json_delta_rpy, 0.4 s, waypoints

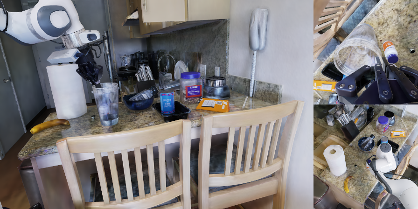R 471 -25 203, 30 -7 -95, 14 99 -3, 5. Camera -163 -574 347, 87 40 -29, 40 -92 -8

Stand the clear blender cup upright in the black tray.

{"arm": {"position": {"x": 134.4, "y": -135.7, "z": 25.0}, "rotation": {"roll": -0.4, "pitch": 0.5, "yaw": -3.1}, "grip": 0.00}}
